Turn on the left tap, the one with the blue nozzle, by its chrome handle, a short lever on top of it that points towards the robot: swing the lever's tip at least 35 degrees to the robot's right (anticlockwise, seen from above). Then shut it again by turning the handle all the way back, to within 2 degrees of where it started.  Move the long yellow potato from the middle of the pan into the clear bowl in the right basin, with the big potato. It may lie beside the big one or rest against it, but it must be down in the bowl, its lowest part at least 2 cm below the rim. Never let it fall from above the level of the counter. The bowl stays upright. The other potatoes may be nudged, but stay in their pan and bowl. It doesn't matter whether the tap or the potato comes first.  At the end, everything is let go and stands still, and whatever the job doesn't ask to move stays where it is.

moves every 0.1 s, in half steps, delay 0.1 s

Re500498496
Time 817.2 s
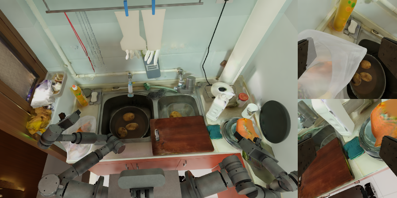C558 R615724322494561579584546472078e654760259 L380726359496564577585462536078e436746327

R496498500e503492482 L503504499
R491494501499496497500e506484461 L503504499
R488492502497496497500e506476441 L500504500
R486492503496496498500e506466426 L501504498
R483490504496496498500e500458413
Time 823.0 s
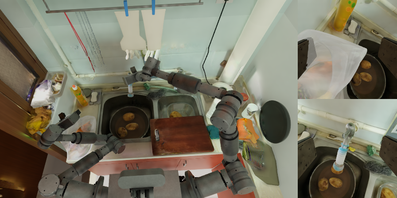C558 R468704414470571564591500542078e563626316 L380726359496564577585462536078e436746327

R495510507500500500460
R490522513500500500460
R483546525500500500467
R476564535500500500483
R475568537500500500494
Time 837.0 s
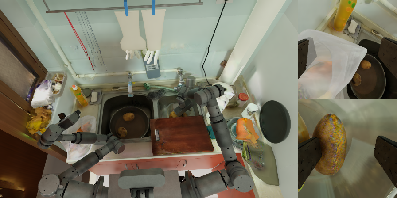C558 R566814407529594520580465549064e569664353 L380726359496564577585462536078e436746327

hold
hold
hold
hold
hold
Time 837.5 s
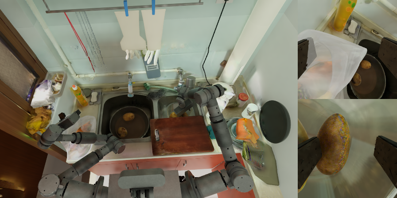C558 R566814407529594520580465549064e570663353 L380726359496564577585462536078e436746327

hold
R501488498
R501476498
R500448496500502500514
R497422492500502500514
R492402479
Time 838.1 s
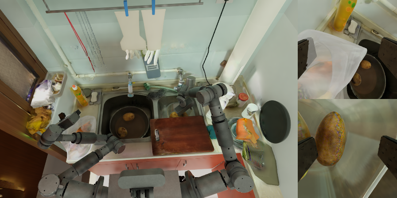C558 R566804406530593519580464549078e572656349 L380726359496564577585462536078e436746327

R486390466
R483382469
R484378476
R486392483
R486408487
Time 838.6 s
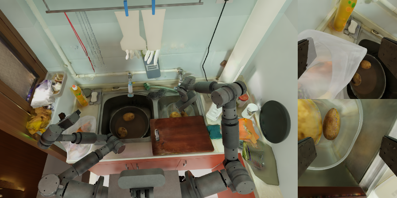C558 R563773399530593520580464548078e579638336 L380726359496564577585462536078e436746327

R491438492
R493462495
R496484498
hold
hold
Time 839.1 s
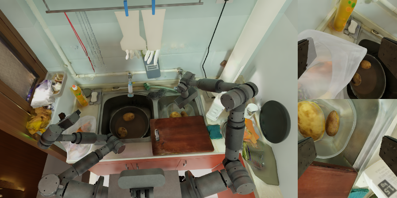C558 R562764397530593520580464548078e582632330 L380726359496564577585462536078e436746327

hold
hold
hold
hold
hold
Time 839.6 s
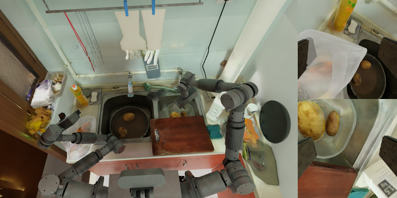C558 R562764397530593520580464548078e582632330 L380726359496564577585462536078e436746327

hold
hold
hold
hold
hold
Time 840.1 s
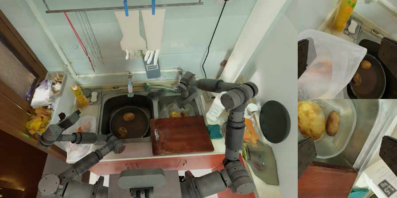C558 R562764397530593520580464548078e582632330 L380726359496564577585462536078e436746327

hold
hold
hold
hold
hold
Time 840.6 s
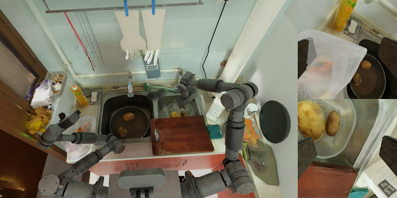C558 R562764397530593520580464548078e582632330 L380726359496564577585462536078e436746327

done
